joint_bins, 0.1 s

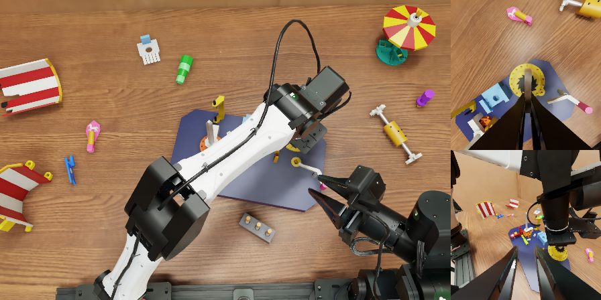R joints 1 21 30 -34 -46 -18, 182 -126 253, 62 73 -30, 76 -65 -2, 26. L joints -50 124 110 -56 -4 -3, 340 -125 124, 27 -21 -94, -71 -70 -5, 8. Camera 30 36 886, 33 -1 -94, -2 -100 0

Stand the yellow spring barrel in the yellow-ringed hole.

128 128 128 128 128 128 73 128 128 127 129 128 128 0
